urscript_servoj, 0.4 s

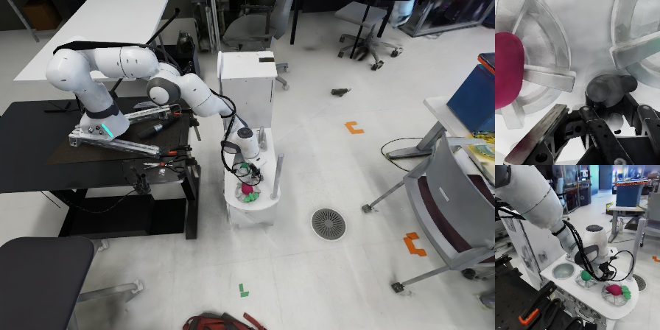R joints 0 92 -11 -61 26 163 -12, 694 -107 13, 19 -4 -98, 17 99 -1, 34. Camera 621 -861 1137, 1 60 -80, 100 -3 -1
servoj([0.0075, 1.6005, -0.1940, -1.0682, 0.4591, 2.8435, -0.2111])
rq_move(157)

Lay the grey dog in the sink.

servoj([-0.0017, 1.3880, -0.1496, -1.3141, 0.4547, 2.8776, -0.3476])
rq_move(255)
